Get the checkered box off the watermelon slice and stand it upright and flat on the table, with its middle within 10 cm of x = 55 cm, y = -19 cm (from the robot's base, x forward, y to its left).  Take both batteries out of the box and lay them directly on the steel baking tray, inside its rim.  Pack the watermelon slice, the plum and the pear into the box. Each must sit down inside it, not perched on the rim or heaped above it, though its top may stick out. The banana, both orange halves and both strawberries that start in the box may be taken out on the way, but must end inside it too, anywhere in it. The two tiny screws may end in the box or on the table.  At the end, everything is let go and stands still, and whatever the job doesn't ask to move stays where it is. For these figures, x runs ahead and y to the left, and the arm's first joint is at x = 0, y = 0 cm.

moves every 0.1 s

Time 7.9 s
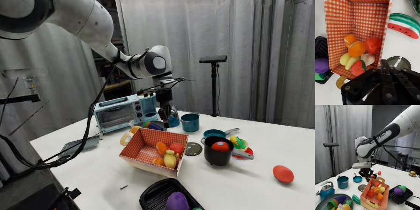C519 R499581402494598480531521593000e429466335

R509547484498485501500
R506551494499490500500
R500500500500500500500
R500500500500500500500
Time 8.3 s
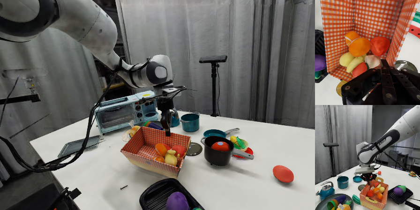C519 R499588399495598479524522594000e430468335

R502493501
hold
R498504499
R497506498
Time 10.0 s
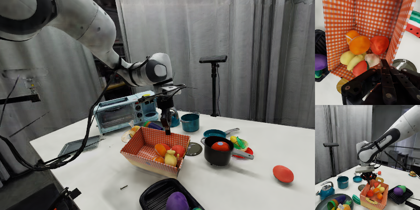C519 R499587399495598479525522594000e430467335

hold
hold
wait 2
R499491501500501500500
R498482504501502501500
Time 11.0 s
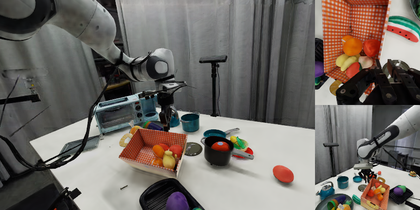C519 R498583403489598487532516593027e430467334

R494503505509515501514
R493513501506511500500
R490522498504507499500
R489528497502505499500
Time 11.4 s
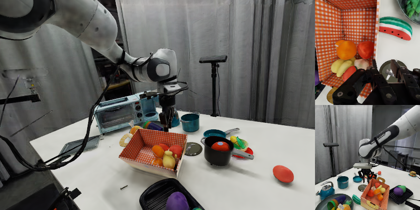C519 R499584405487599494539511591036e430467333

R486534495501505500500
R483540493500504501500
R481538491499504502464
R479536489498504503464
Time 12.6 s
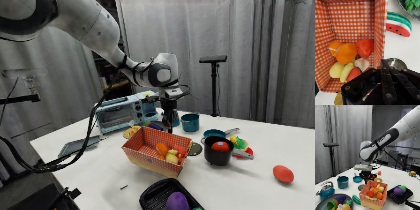C519 R502589405490599497541507591000e432468333

R475525494497502504500
R475525494497502504500
R475525494497502504500
R475525494497502504500
R475525494497502504500
R475525494497502504500
R475525494497502504500
R475525494497502504500
R475525494497502504500
R475525494497502504500
R475525494497502504500
R475521494497502504500
R475517494497502504500
R475512494497502504500
R475508494497502504500
R475503494497502504500
R475498494497502504500
R477494494498502503540
R479491494498503502540
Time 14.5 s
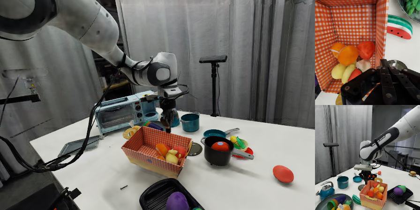C519 R499588405488599496541509591007e431467333

R482490494498503502540
R487488494499503501536
R490488494499503500526
R491489494500503500516
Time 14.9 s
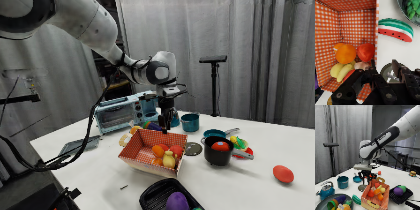C519 R498586405487599495541510591045e430466333

R491491494500503500507
R491493494
R492493494
R492494494
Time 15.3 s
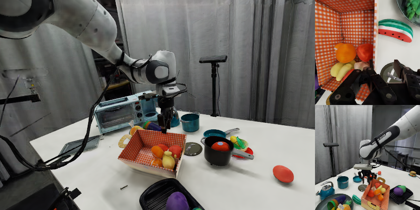C519 R497586405486599495541510591048e430466332

R492494495
R494495495
R497497497
hold
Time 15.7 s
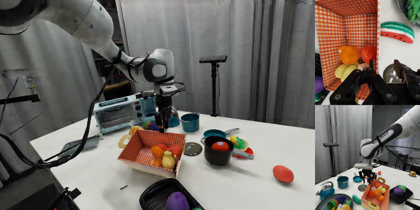C519 R495584404486599495543510590048e429464331

R502502500
R503503501
R503503502
R503502503
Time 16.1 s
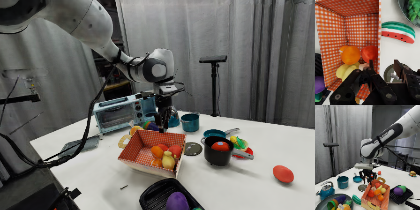C519 R495584403486599495543511590048e429463331

R503502503
R503502502
R502502501
R502502501
R502502501
R502502501
R502502501
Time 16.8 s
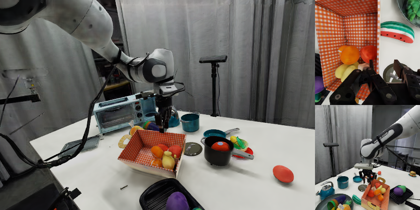C519 R495584404486599496543510590048e429464331

R502502501
R502501501
R502500501
R502499501
R502499501
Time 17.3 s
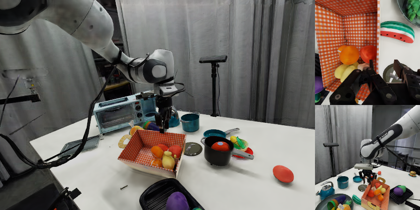C519 R495584404486599496543510590048e429464331

hold
hold
hold
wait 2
R497502498501500497492
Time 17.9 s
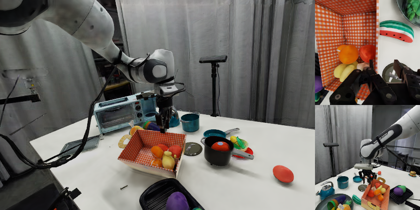C519 R496585404487599496543510590047e429464331

R495504497502500494492
R491507496504500490494
R486508492505500488500
R484507489504500489500
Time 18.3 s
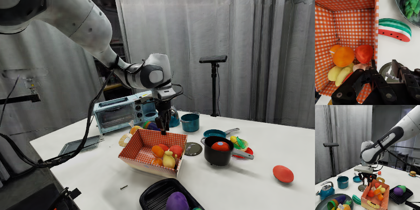C519 R496588406495600500543503590040e428463331

R484505485503501490500
R488504484502501493500
R491504484501501495500
R494503485500501497500
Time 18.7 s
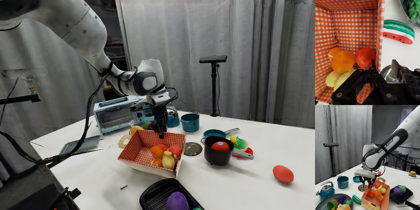C519 R493592405500600502542498591040e426461330

R496501486
R497498488
R498497490
R498496491500501498460
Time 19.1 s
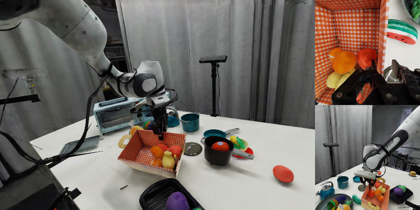C519 R493593404501600502542498591039e426461330

R498496491500501498460
R498496491500501498463
R497496491500501498473
R497495492500501498483
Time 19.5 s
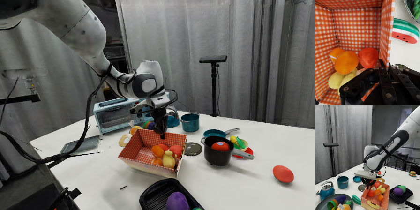C519 R493593403501600502543498590007e425461330

R497494495500501499493
R498495496500501500493
R500495498500500500493
R501496499
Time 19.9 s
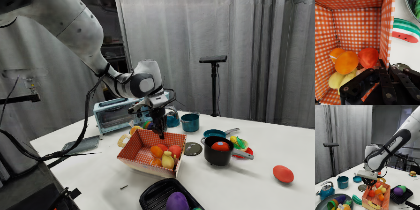C519 R492592401502600502543497590007e424459329

hold
hold
hold
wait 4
R501498502497500502493
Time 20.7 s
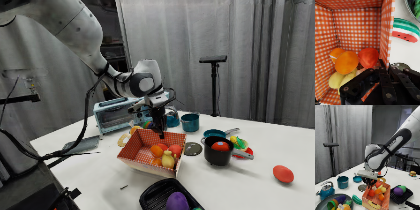C519 R492592401503600502543497590007e424459329

R502494503494499504493
R505487505489498507493
R509483509485498509493
R517489507485493508493
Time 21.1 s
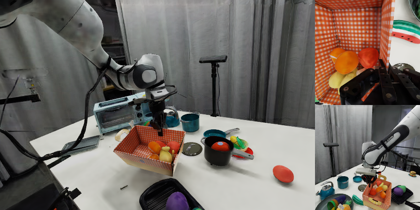C519 R491586400495600492542510590007e424460330

R525498504487488506493
R531512497490483504493
R533520492492480503493
R528527493494484502493
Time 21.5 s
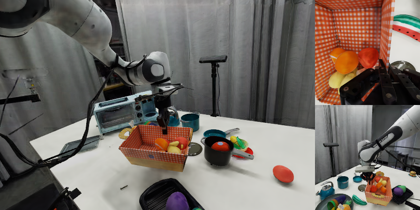C519 R497587399494598482528519594007e428465334

R521530496495488502493
R514531500497492501493
R510530502498495501493
R509527503499497500493
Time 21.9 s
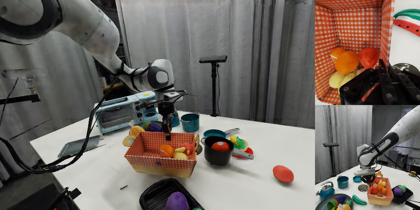C519 R499594397493597478522523595007e431470336

R510523504
R510521504
R510520504
R510516504
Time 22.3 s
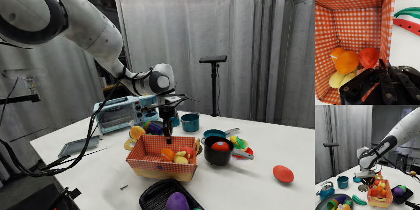C519 R499598398493597478521523595007e433472337

R509513504
R509510503
R509508503
R509507503
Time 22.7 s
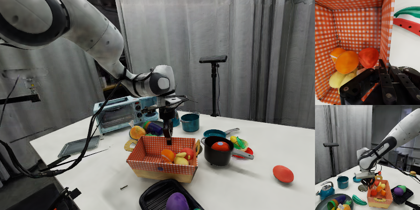C519 R499599398493597478521523595007e433473337

R509507503
R508507503
R505506503
R503503502
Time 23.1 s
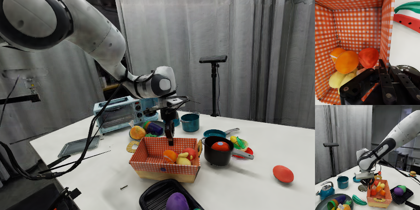C519 R501601398494597478520523595008e434474338

R501501501
hold
hold
R499500500499499500525
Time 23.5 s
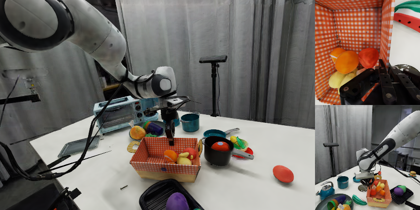C519 R502601398494597478520522595008e435474338

R499500500499499500525
R499500500500499500524
R498500499500500501514
R499486502500500501505
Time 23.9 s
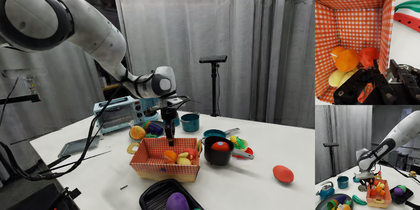C519 R502601399495597478519523595032e434474338

R500473505
R502457502501503500500
R502445499502506500500
R506453475507517498500
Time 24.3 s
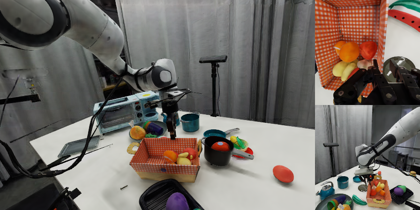C519 R505591400497598479521521595032e433472336

R510465451511527497500
R513480432514534497500
R512490424515537496500
R504494436514532496500
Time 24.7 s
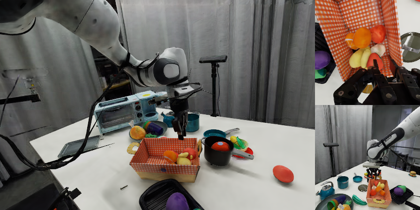C519 R515586383497600491548509587032e431464327

R496494451511526496500
R488493474508518498500
R484493489505512499500
R484493498504508500500
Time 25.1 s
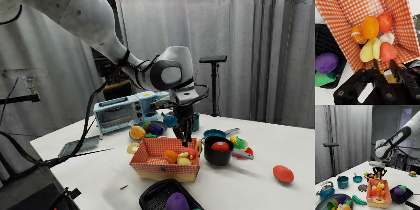C519 R516585373499600497560503580032e429459321

R486495500503506500500
R488495501503505500500
R489496501503505500500
R490496501502504500500
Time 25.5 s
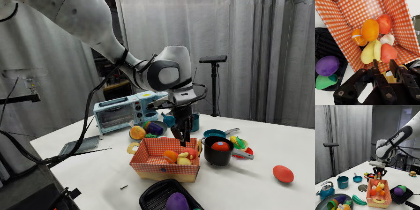C519 R514585373499600499563502578032e428458321

R492496500
R495498500
R498499501
hold
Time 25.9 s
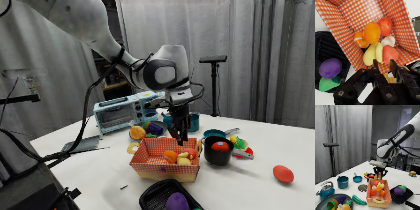C519 R512584373499600499564501577032e426457320

R502501501
R502502501
R502502501
R502502501
R502502501
R502502501
R502502500
R502502500
R502502500
R502501500
R502501500
R502500500
R502500501
R502500501
R502500501
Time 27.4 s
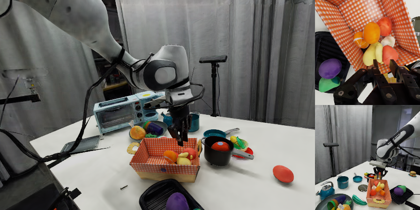C519 R512584373499600500564501577032e426457320

hold
hold
hold
hold
hold
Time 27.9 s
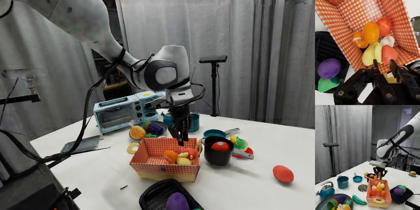C519 R513584374499600500564501577032e427457320

R498501497501506498526
R496503495502513495526
R492506491504525491524
R486508486506534488514
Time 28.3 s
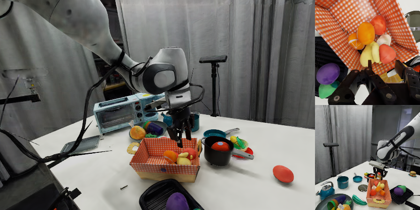C519 R514585374502600502572497570054e427457320

R481507480506541486500
R477504477506545485500
R476501478506544485500
R476499479506541485500
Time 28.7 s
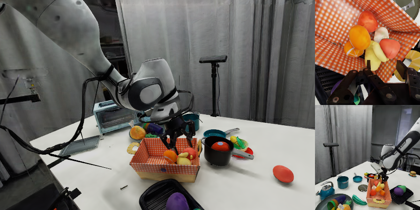C519 R512590370518598504593482533058e422455321

R481505483505532488500
R486511486504523491500
R494518490503514495500
R501524493502508497500
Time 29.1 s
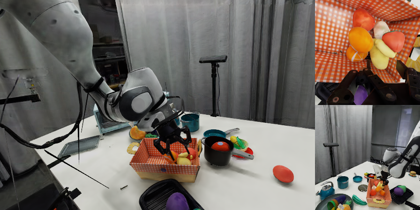C519 R509595367528596502596472505058e420455324

R506527495501504498500
R508527497
R509523499
R510519500
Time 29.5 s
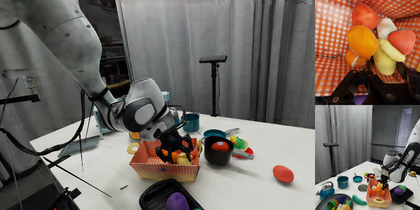C519 R509603366528596502596472504058e424459328

R509513499
R508508499
R505505499
R503503499
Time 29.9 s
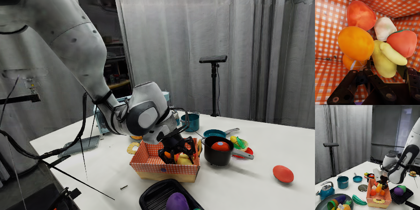C519 R511605366529596502596471503058e426461329

R501503499500501499460
R501502499500501499460
R500502499500500499460
R498503499499500500460
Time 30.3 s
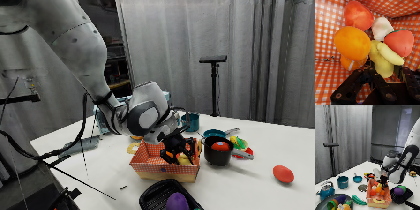C519 R512605366530595502595470503044e426461329

R497503499499500500460
R497503499499500500460
R497503499499500500460
R497503499
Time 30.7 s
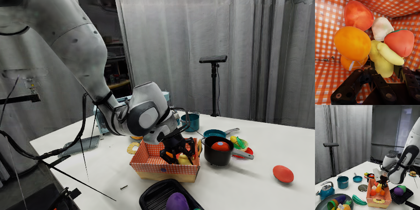C519 R512605366530595502595470502044e426461330

R497503499
R497502499
R497502499
R497502499
R497502499
R497502499
R497502500
R497502500
R497502500
R497502500
R497502500
R497499501496500500490
R498496502493500501490
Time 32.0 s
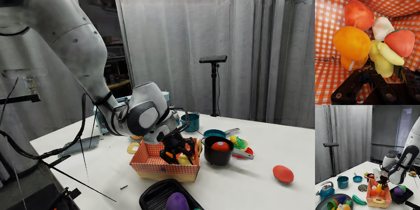C519 R512605366530595501595470503043e426461330

R498491504486500501490
R498486505481500502490
R499482506478500502490
R500479506478500501490
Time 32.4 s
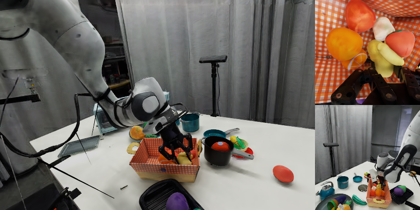C519 R511602368529594484596472508043e421461336

R502477503480500502490
R504475501483501502490
R506471497487502504490
R506466494490502505490
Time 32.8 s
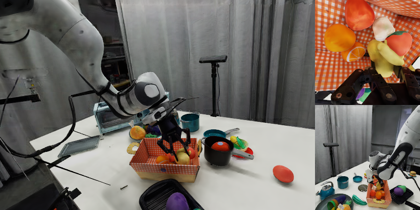C519 R510597369527591468596476512042e418462340

R505462493494502507490
R503460494496501509490
R499456498501499512490
R495453501506497514490
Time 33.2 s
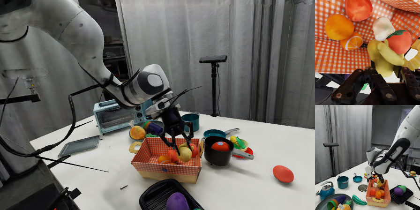C519 R513590367522590463598481511042e417461338

R491450505511494515490
R488448506514492516490
R486453506514493514490
R485459506513493512490
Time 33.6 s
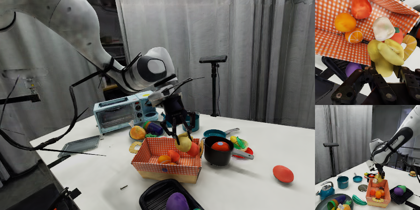C519 R513579368514595472598489514042e417457332

R485471505509495510490
R485481505506496508490
R485487504505497506490
R487489504504497506490
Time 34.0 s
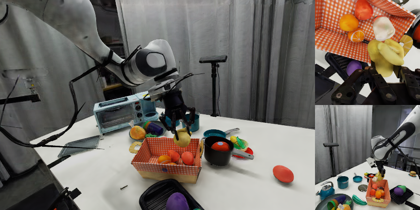C519 R513575369512596475598492516042e416455329

R487489503504497505490
R488489502504498505490
R490489501503498504490
R492491499503498503490
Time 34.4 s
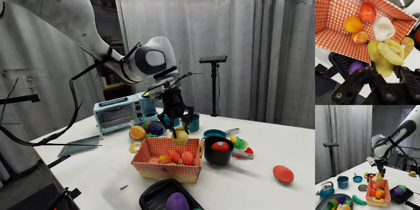C519 R511574370509597478598495517042e415454328

R495495499
R496499499
R498502499
R500503500
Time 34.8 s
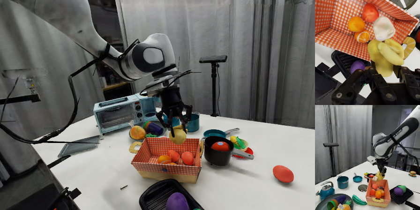C519 R509572369508598480598496518041e414453326

R502503501
R503501501
R503501501
R503501501
R503501501
R503501501
R503501501
R503501501
R503501501
R503501501
R503501501
R502501501
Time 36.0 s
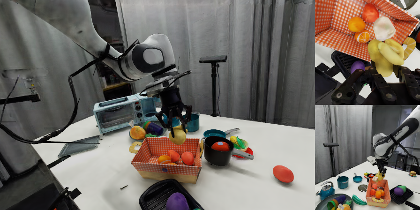C519 R509573369508598480598496518041e414453326

R502501500
R502501500
hold
hold
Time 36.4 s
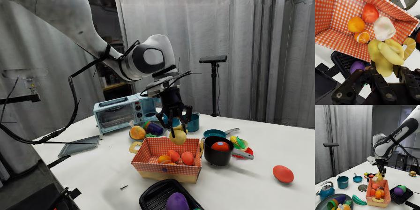C519 R509573369508598480598496518041e415453326

hold
hold
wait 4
R497500503500493501490
R494500505501485503490
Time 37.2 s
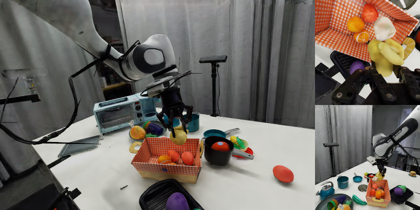C519 R510573370508598480598496520040e415453326

R489501509502471505490
R484502513504461506490
R479503514505453508490
R474501513506449510490
